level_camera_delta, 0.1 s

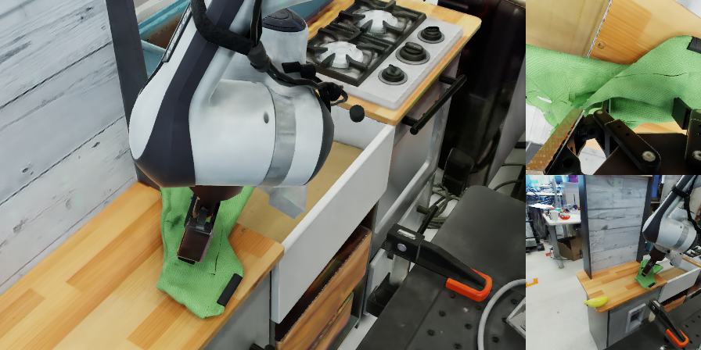R -90 646 596, -28 96 4, -11 1 -99, 68. Camera 665, 0 67 74, 100 0 0

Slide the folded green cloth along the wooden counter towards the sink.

R515510497498497496500
